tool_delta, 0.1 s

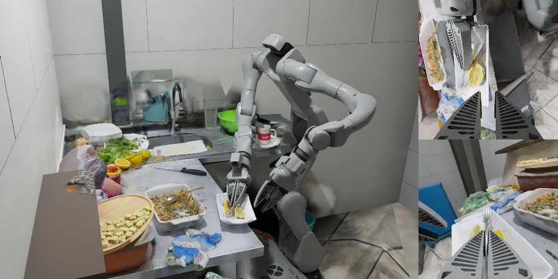R 95 756 1325, -21 39 -90, -94 17 29, 6. L 195 735 1272, -59 80 -8, 80 59 6, 28. Camera 810, 0 34 94, 100 0 0

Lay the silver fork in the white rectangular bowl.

R493500504500501499494 L500500500500500500499
